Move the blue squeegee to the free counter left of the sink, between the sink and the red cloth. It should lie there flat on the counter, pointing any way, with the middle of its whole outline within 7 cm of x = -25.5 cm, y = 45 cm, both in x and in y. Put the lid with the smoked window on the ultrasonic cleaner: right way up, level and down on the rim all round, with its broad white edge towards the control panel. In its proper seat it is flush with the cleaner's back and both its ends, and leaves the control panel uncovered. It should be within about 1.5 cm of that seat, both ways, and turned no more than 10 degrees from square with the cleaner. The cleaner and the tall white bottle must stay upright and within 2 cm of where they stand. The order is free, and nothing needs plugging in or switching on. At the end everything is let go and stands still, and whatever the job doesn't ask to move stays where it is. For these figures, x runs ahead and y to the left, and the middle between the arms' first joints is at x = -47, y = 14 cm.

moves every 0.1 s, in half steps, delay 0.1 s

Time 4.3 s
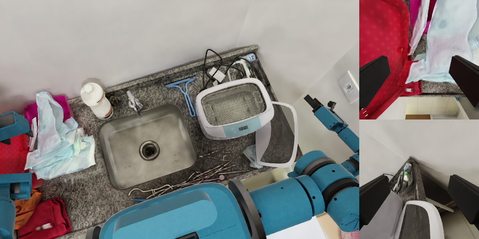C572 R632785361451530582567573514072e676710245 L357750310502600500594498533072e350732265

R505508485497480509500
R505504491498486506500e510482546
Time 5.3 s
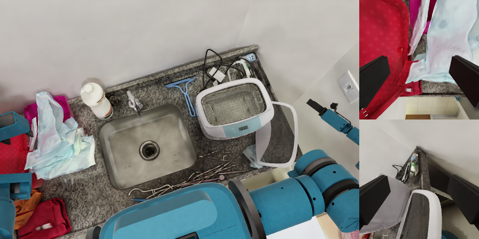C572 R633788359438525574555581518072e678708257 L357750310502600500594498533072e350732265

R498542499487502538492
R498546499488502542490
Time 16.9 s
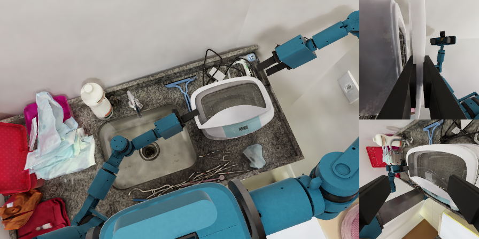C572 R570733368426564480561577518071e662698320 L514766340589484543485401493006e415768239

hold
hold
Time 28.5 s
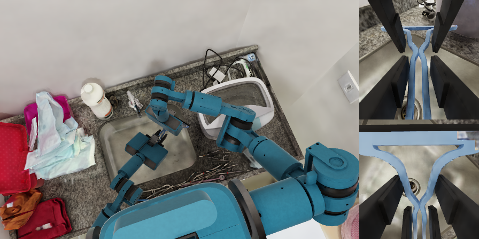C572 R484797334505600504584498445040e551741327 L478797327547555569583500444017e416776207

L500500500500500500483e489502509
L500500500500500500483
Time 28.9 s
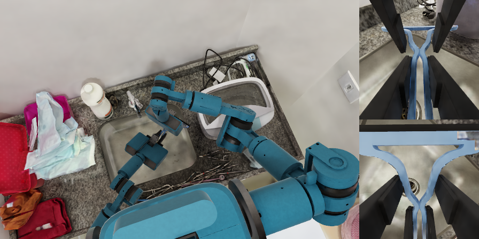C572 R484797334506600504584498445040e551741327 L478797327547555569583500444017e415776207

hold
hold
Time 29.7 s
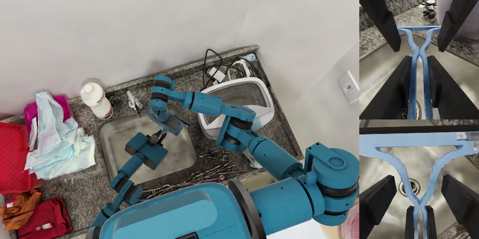C572 R484796335506600505583498445059e551740327 L478797327547555569583499444017e415776207

R504466506e505478523
R509446511e506468534 L485502489499494502490
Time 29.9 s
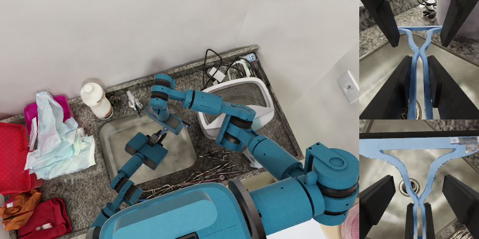C572 R484792334505600504583498445059e551738329 L478797327547555569583499444017e415776207

R513430517 L468504475499488502490
R510432514 L447506451497476501490
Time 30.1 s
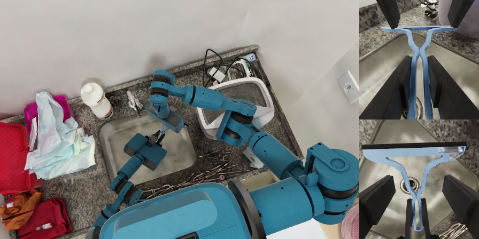C572 R486785336506600505584498445059e551734332 L475797325544556571585500448017e417775202

R510440514 L427508434497468503490
R507458511 L429508417497466501490e527478376
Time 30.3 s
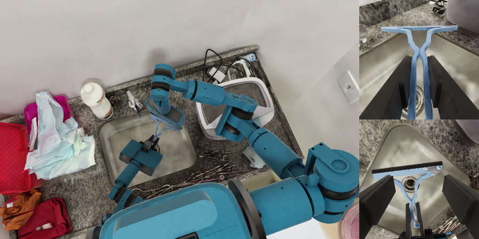C572 R487779338505600505584498445059e550732335 L466797318534557575591501458017e420774191

R504472506 L430506405498464499490e527464368
R501486503 L440506396498466499490
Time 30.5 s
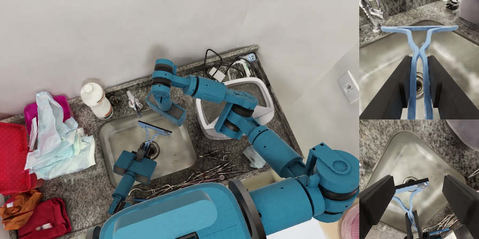C572 R488775338505600505584498445059e550730336 L459797308523556579596501472017e425770176

R499496502 L449502392498468499490
L453502387498466499490
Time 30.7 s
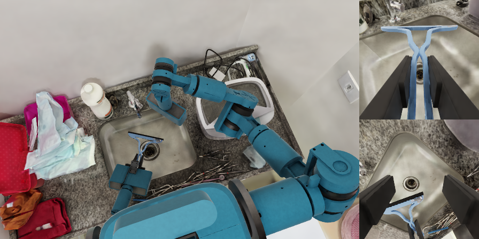C572 R487775338505600505584498445059e550730336 L453797297513556582599501484017e432762161

L458504387498466499490e555400379
L456508391496468499490e539402401
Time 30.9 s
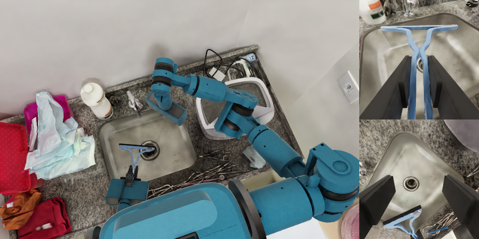C572 R487775338505600505584498445059e550730336 L448796285501556583600500499017e439751148

L456508397498470499490
L461510422497476501490
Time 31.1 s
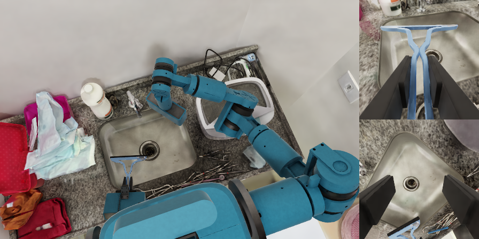C572 R487775338505600505584498445059e550730336 L443796275492555583599499510017e445740140

L468514445496482501490e483476469
L464512463498482499490e443514475
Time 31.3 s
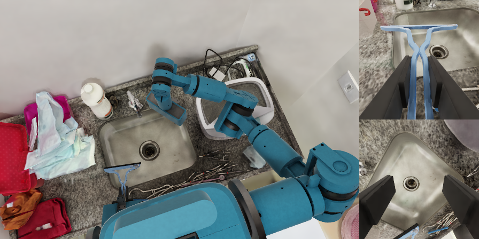C572 R487775338505600505584499445059e550730336 L439798268485557581598499519017e446735135

L463510471499486502490
L445516475499482502490
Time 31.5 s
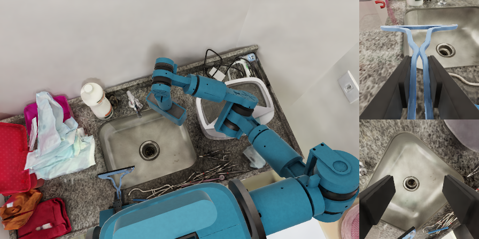C572 R487775338505600505584499445059e550730336 L435798266481557580597499524017e442735134

Re498508493 L427522478500476500490e444530498
Re496510492 L428522489500478500490e435544506
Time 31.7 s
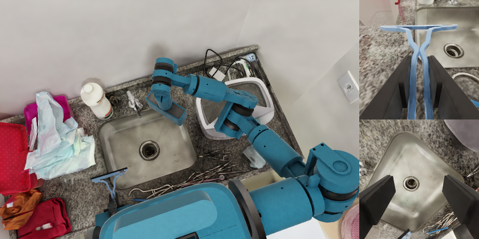C572 R488775339505600505583498444059e550730336 L426801262472557577594500534017e437738133

L438520502502484501490
L437520506500484500490
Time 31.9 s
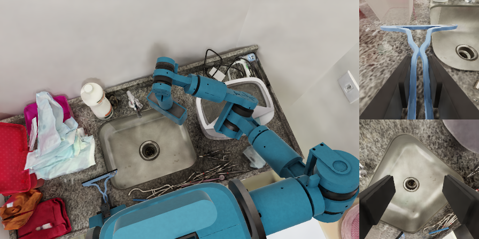C572 R488775339505600505583498444059e550730335 L420803263468557576592499540017e433741134

L438520509499486502490e465536522
L453516508500488500490e456536519
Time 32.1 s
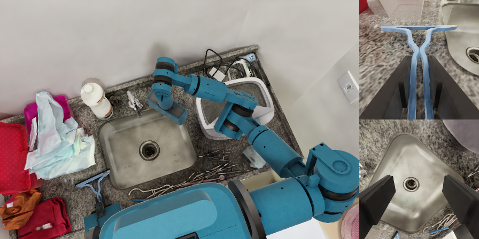C572 R488775339505600505583498444059e550730335 L412806263462557573589500545017e430745136

L467510510500494500490
L485504506
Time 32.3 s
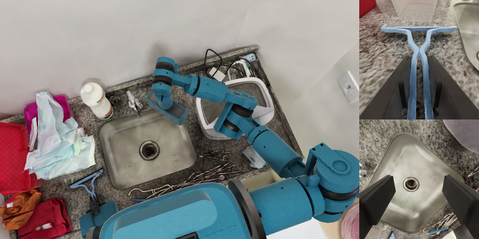C572 R488775339505600505583498444059e550731335 L409807264461557572588500548017e427747138

hold
hold
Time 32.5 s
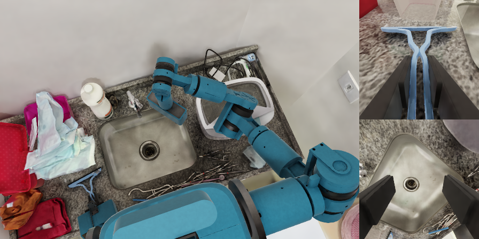C572 R488775339505600505583498444059e550731335 L409807264461557572588500548017e427748138

hold
L500502500500500500514
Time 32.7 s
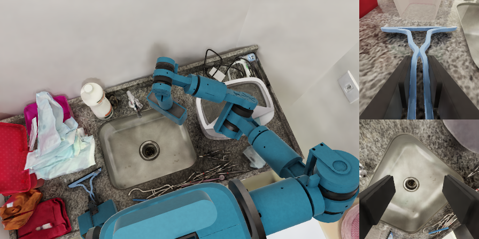C572 R488775339505600505583498444059e550731335 L409807264461557572588500548017e427748138

L500504500500500500508
L500502500500500500514
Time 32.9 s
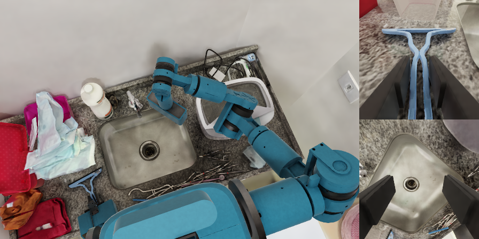C572 R488775339505600505583498445059e550731335 L409807264461557572588500548027e427748138

L498500499500500500508e478510501
L501486498506500502505e472506497
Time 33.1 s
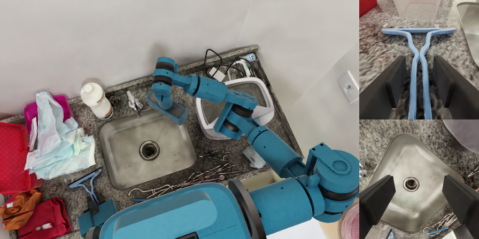C572 R488775339505600505583498445059e550731335 L408807264460557572588500548035e425748138

L505472497509500505500
L503464492508500507500
